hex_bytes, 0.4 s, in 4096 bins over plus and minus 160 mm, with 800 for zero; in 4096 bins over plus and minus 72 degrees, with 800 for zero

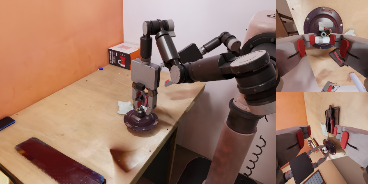R 146 582 1081, -81 57 -10, 58 79 -19, 90. L 39 647 850, 0 100 -1, -73 1 69, 50. Camera 752, 1 54 84, 100 -1 0

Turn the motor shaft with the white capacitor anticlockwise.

8008008008008008002878267FB80D8038067F92AA
